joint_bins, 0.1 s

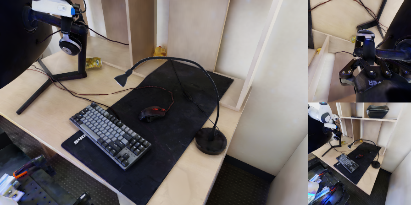R joints 14 13 17 -113 19 158 -17, 623 380 318, 38 43 -82, -54 82 19, 43. Camera 88 -464 609, 62 44 -65, 58 -82 0

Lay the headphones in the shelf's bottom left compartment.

128 124 127 133 126 119 131 8
